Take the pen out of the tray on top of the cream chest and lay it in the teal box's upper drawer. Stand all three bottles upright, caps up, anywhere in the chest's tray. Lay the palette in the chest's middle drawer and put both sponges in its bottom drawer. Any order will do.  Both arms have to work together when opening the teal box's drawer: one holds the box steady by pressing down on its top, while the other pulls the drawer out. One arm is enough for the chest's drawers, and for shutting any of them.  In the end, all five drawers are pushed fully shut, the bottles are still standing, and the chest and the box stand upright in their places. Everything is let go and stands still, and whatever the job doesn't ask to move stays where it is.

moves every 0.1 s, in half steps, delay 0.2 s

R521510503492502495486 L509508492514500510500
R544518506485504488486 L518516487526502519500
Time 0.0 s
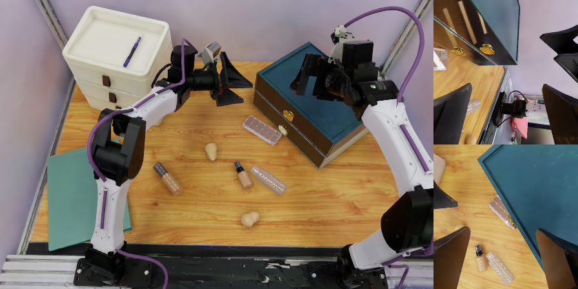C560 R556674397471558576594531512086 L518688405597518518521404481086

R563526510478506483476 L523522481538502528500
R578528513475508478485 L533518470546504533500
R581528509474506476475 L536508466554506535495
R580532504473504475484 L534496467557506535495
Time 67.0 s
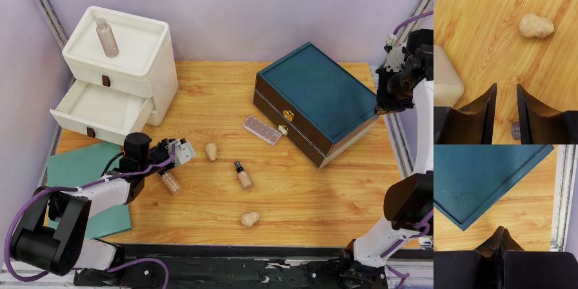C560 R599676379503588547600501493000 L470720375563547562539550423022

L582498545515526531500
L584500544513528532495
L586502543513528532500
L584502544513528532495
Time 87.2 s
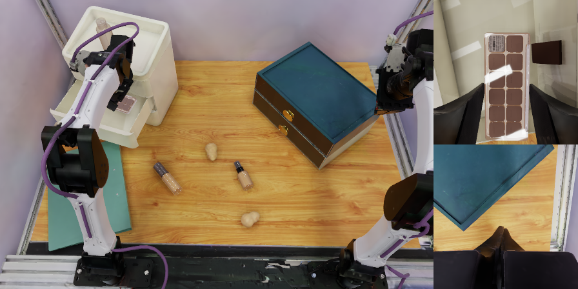C560 R599676379503588547600501493000 L419702406447577536542487590053

L490530499503498508500
L489536493500498507500
L488532489498498508500
L489520490500496507500
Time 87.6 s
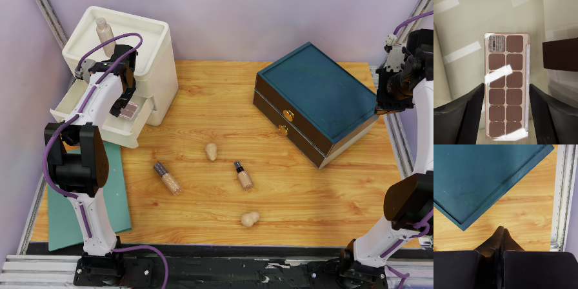C560 R599676379503588547600501493000 L419708407448577537543486589053

L488516489500496507500
L489514486498496508500
L489518483498496508500
L490518480498496508500
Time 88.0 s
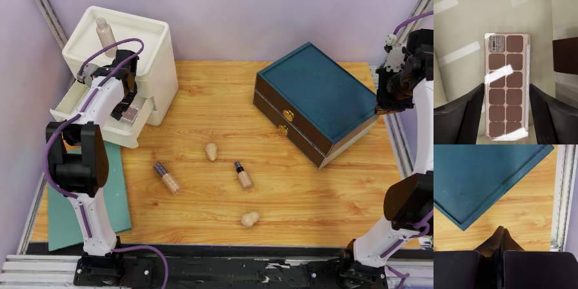C560 R599676379503588547600501493000 L419711407448577538543486589053

L488516481498496508500
L489508483498496508500
L490498487500496507500
L491498485498496508500
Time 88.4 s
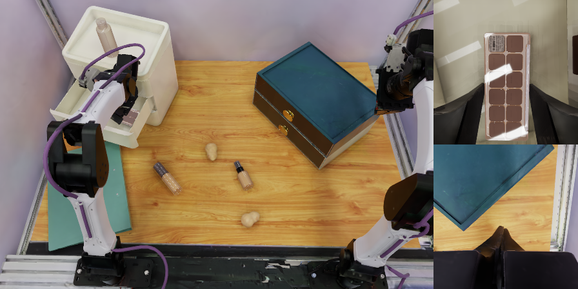C560 R599676379503588547600501493000 L419714407448577537543486589053

L489498483498496508500
L489498483498496508500
L489498483497496507500
L492496484497498507500
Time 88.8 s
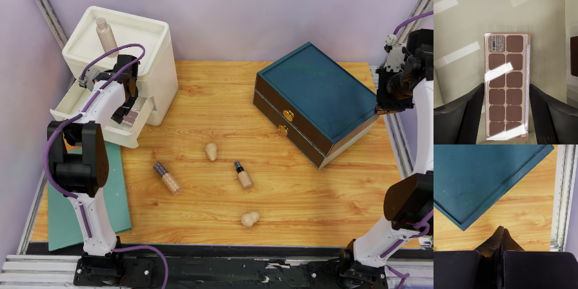C560 R599676379503588547600501493000 L419714407447576538543485589053

L495496484
L497496488
L497494492
L501494497
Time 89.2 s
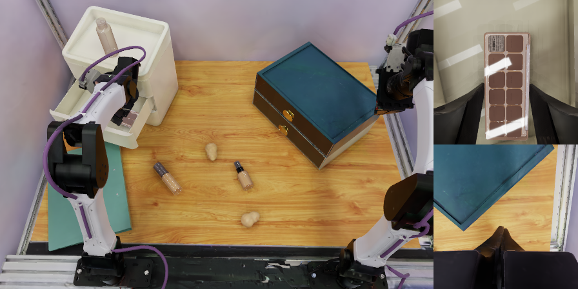C560 R599676379503588547600501493000 L418715405445575537542487590053

L502494499
L500494500
L501494502
L500494504
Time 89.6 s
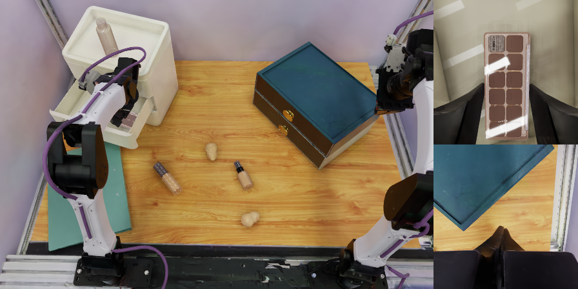C560 R599676379503588547600501493000 L418715404445575536542489590053

L500494504
L500496504
L500496504
L500496504
L500496504
L500498504
L500498504502500499514
L500496504502500499511
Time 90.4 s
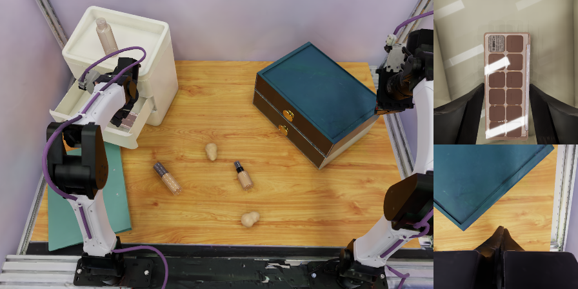C560 R599676379503588547600501493000 L418715404445575536543489590053

L500498504502500499509
L500498504
L500500504
hold
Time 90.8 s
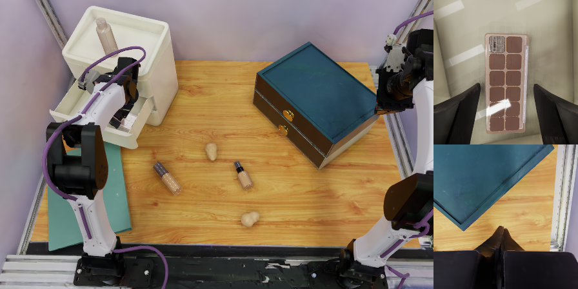C560 R599676379503588547600501493000 L418714404445575536543489590064

L498476497
L495450489
L494424487
L492406484
L488406477498504501500
L483418466495510503500
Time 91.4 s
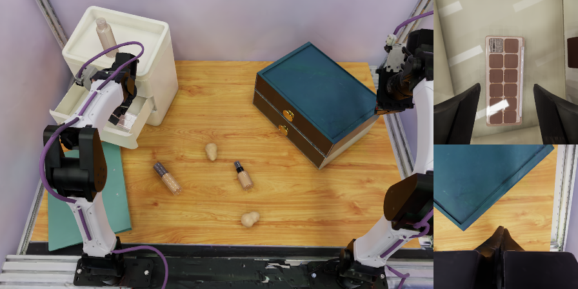C560 R599676379503588547600501493000 L418707405445574538542486589064

L477436448495524508500
L474444443499536510500
L469452439503546512500
L470462448506552513500
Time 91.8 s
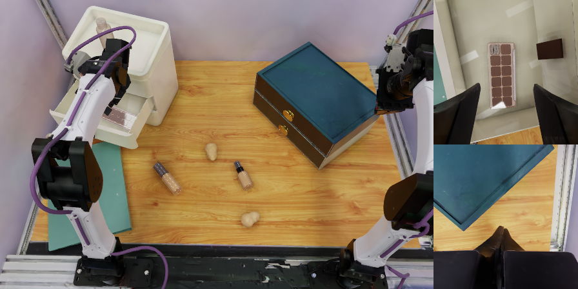C560 R599676379503588547600501493000 L417692401445571545548483586064

L474468462508556514500
L480476472511558514500
L484486477511560514500
L486490481514562515500
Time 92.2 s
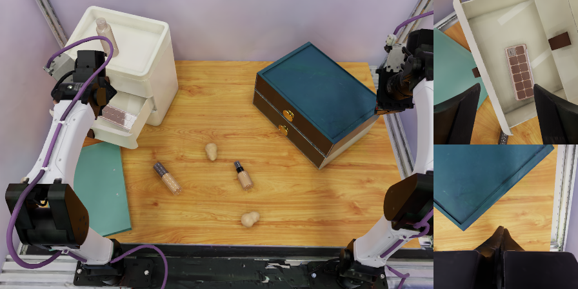C560 R599676379503588547600501493000 L411682390451565559565482574064

L488500489514564515500
L493508493514564515500
L497522499516566514500
L501534502517568516500
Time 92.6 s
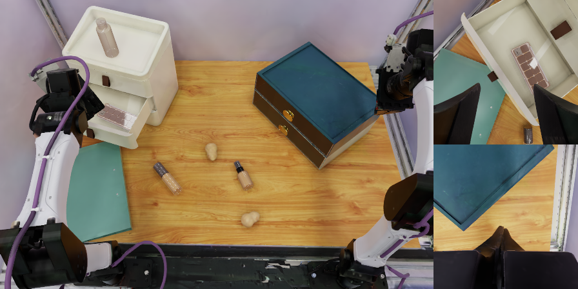C560 R599676379503588547600501493000 L407679382462557573581483556064

L502546503518568514500
L505552508519570516500
L508560514522570517495
L511568517524572516495
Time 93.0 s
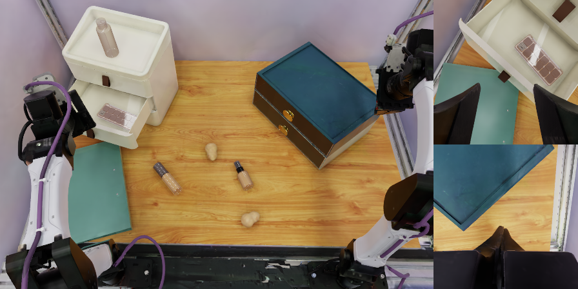C560 R599676379503588547600501493000 L403685378477551583593486535064

L512574516526570515500
L513576518527570516500
L512580516526568515500
L516580514528568515500
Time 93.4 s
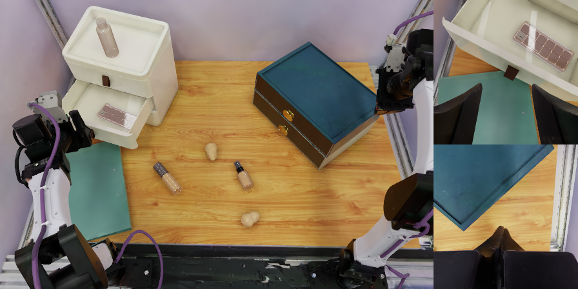C560 R599676379503588547600501493000 L401697377496545589599490510059

L518570522528564515500
L523564530527560514500
L532534548523548511500
L538512557520534506500
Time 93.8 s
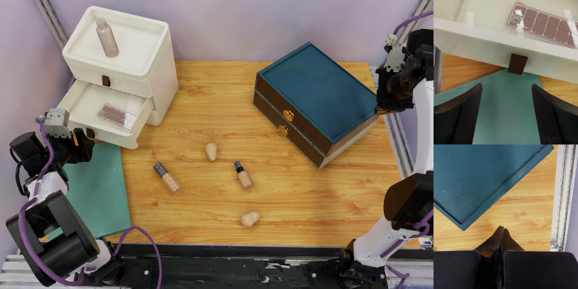C560 R599676379503588547600501493000 L400710378515539591599494486059

L540494572517524504500
L542482587515518502500
L536484596510512501500
L531488596508506497500
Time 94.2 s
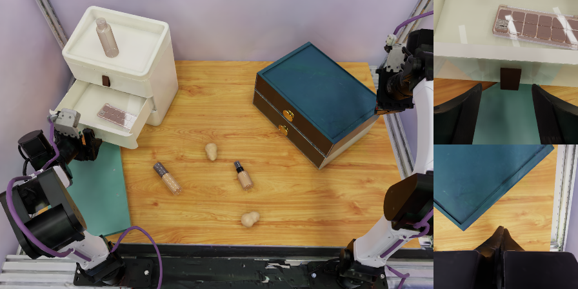C560 R599676379503588547600501493000 L403715385526535590596499472059

L527492594505504497500
L526496592505502497500
L517498565
L516500560
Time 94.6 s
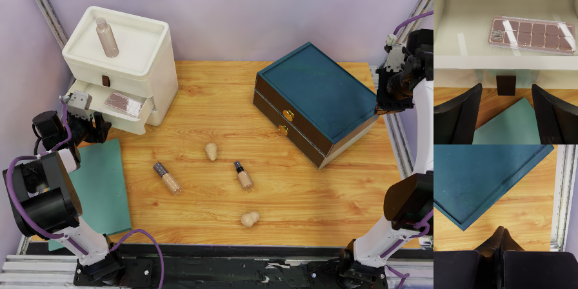C560 R599676379503588547600501493000 L409713401529534590595501469059

L515502554
L517502558
L517506546502504496500
L514506538501504494500
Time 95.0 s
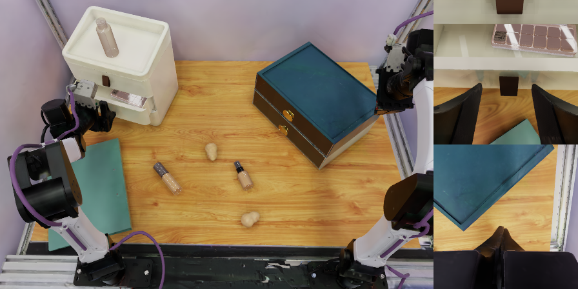C560 R599676379503588547600501493000 L411712408528533590595502470059

L512508535501504494500
L514510534501504494500
L515512528501504494500
L515512524500504496500
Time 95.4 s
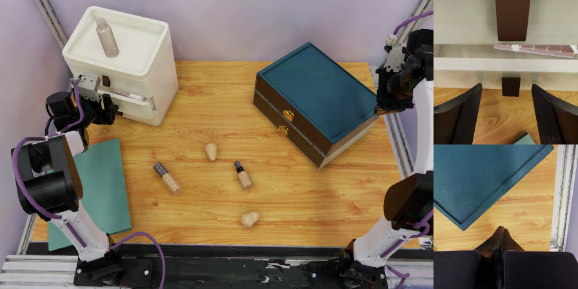C560 R599676379503588547600501493000 L412711413527532591595502470059

L513512525500504496500
L514510527501506497500
L514514527500506496500
L513516518500506496500
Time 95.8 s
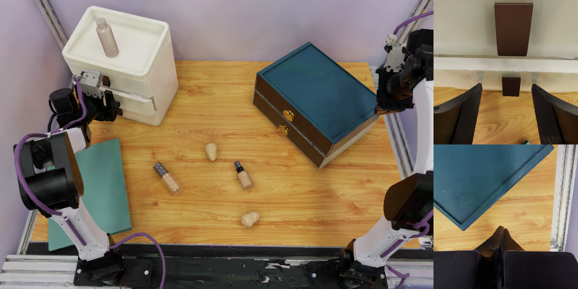C560 R599676379503588547600501493000 L412711416527532591596502471059

L513518513499506494500
L510518508499506494500
L510518508499506494500
L510518508500506496500
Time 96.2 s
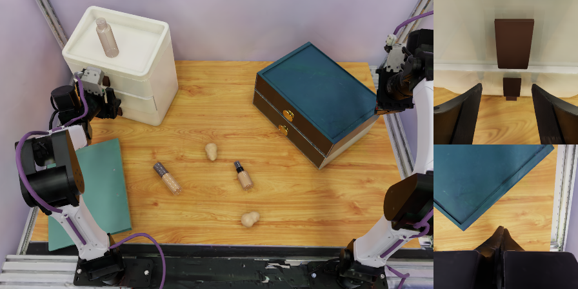C560 R599676379503588547600501493000 L413711418527532591596503471059

L510516508500506496500
L511514507500506496500
L510504505501506497500
L509494504503506498500
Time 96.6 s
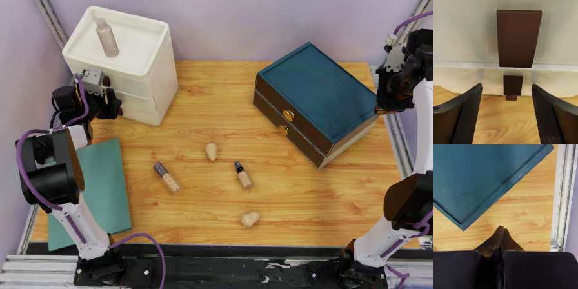C560 R599676379503588547600501493000 L413713418527533591596501471059

L507490503504504500500
L507490503504504500500
L507490503
L505490504
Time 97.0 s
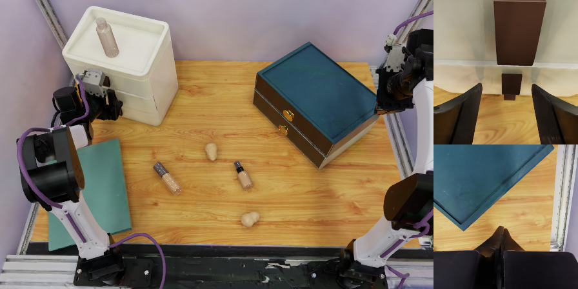C560 R599676379503588547600501493000 L413714418528533590595500470059

L502492503
L502492503
L502492503
L499492503
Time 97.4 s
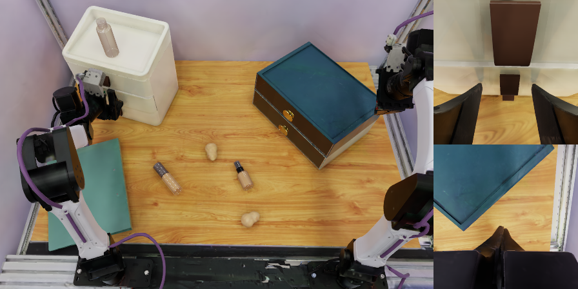C560 R599676379503588547600501493000 L414714418529532590595499469059

L499494503
L499494503
L499494503
L499496503
L499496503
L498496501
L498496501
L498496501
hold
hold
L498496501
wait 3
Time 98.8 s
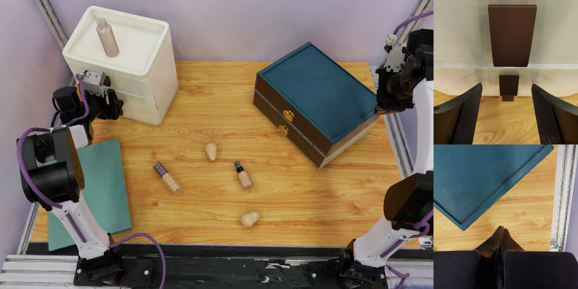C560 R599676379503588547600501493000 L414713418530532590595500469059

hold
L493510481
L487520463
L485542453
L484566444
L487590449492500498500
L485606457487500498500
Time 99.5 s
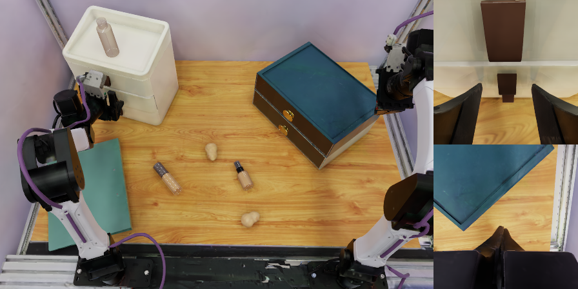C560 R599676379503588547600501493000 L415713417530528591595502468059

L489620471485500498500
L495632477481500495500
L500610486481498495500
L504582495481498495500
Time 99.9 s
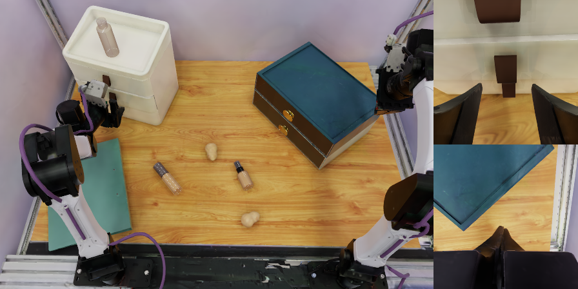C560 R599676379503588547600501493000 L414720417530525592595505468059

L503556501483498496500
L503542508486498497500
L500546500483496496500
L499552494482496494500
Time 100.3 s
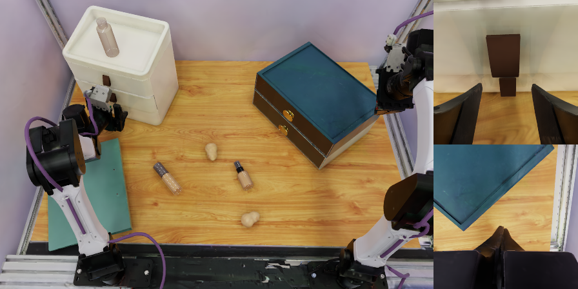C560 R599676379503588547600501493000 L415726419531525592594504467059

L499548491482496494500
L501548490482496494500
L500548488482496497500
L499548487482496497500
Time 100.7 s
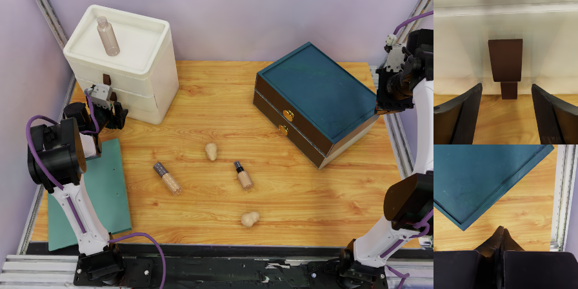C560 R599676379503588547600501493000 L415727420530525592594504468059

L499548487482496497494
L500548486483498496494
L500546486483498496488
L498540485483498496488
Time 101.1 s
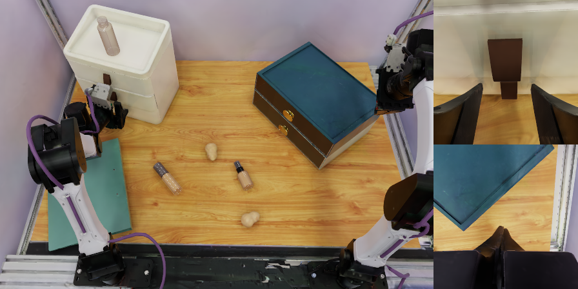C560 R599676379503588547600501493000 L415727421530525592595504468056

L498526485488498496488
L495514489492498498488
L495506492496500498488
L496502493497500499488
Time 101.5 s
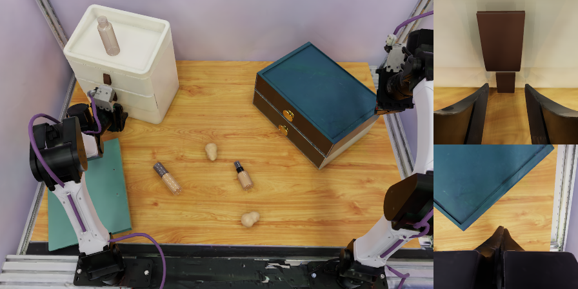C560 R599676379503588547600501493000 L415732420530531590595501468040

L495500496500500500488
L498496497502500499488
L499496498503500501488
L503496498502502499488
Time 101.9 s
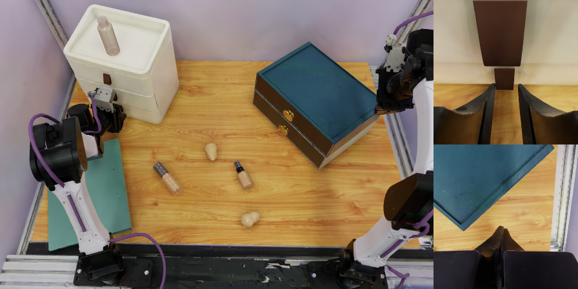C560 R599676379503588547600501493000 L415733419530532590595500469024

L503496498502502499489
L503496498502502499494
L503496498502502499494
L498496478502502499494
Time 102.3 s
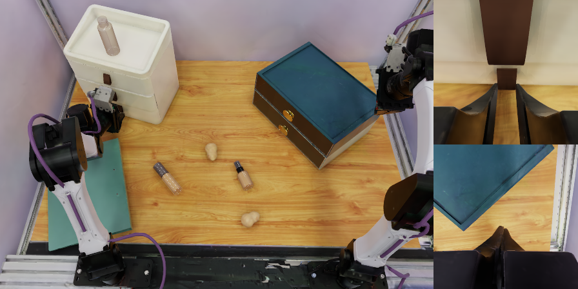C560 R599676379503588547600501493000 L415733419529532590595500469020

L490496457502502499504
L486496436
L482498426
L489496448
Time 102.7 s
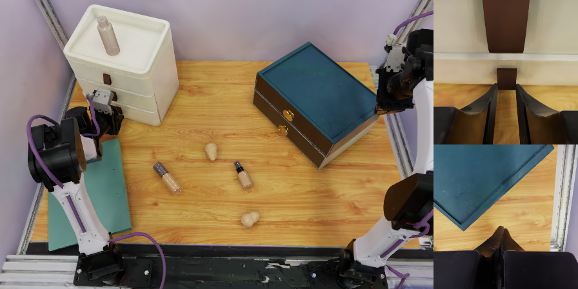C560 R599676379503588547600501493000 L414733416529531590595500469020

L490496454
L491496459
L490496454
L494496464
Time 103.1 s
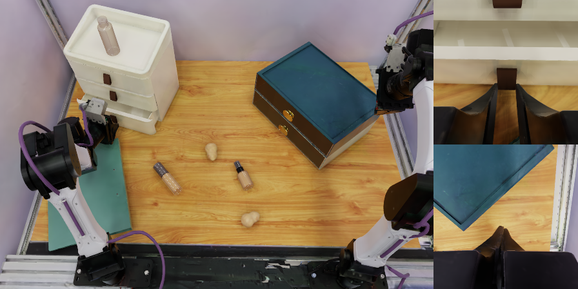C560 R599676379503588547600501493000 L411733407529531590595500469020

L495496470
L499496475
L498496473
L498496473
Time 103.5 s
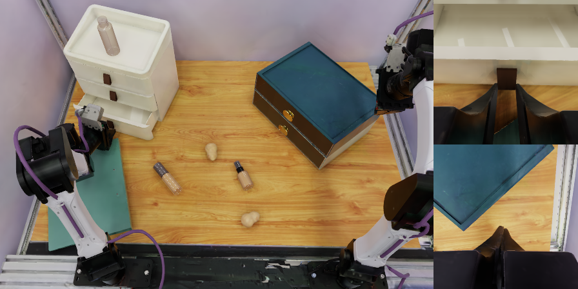C560 R599676379503588547600501493000 L409733402529531590595500469020

L499496475
L497496476
L498496478
L501496483
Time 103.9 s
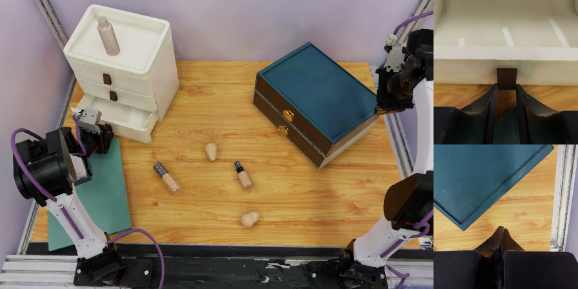C560 R599676379503588547600501493000 L408733400529531590595500469020

L503496489
L504496491
L504496491
L504496491
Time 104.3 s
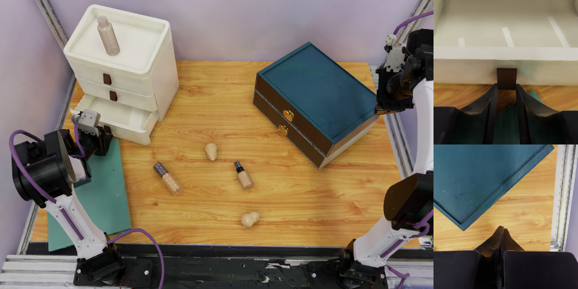C560 R599676379503588547600501493000 L408733398529531590595500469020

L504496491
L503496493
L502496496
L503496498
L504496500
L503496501
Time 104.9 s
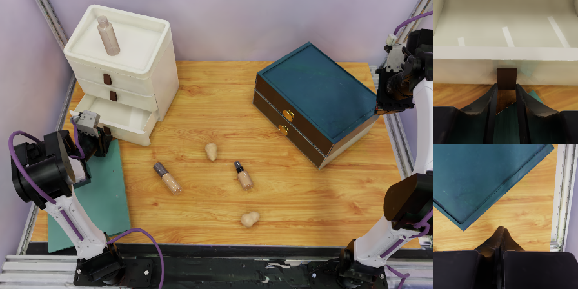C560 R599676379503588547600501493000 L408733397529532590595500469020

L503496501
L504496502
L504496502
L504496502
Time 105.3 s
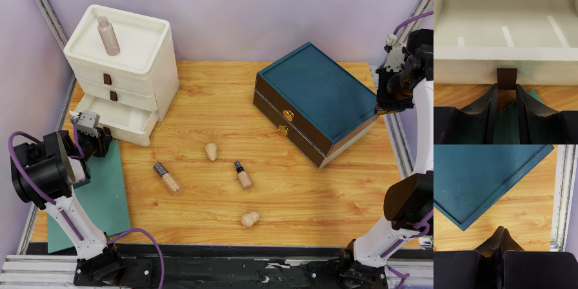C560 R599676379503588547600501493000 L408733397529532590595500469020

L504496502
L504496502
L503496501501502502524
L501496502501500502524
L498500501501500502520
L491510501497494502500
